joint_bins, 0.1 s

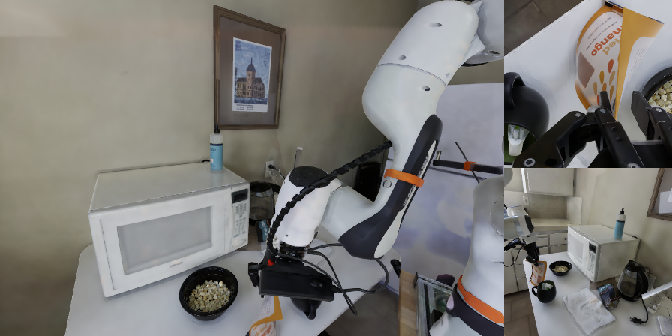R joints 8 6 15 -153 -47 164 118, 401 187 162, 22 -8 -97, 77 63 12, 28. Camera 210 545 606, 57 -77 -29, -80 -60 4

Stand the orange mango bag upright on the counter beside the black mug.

127 128 128 128 128 128 128 1
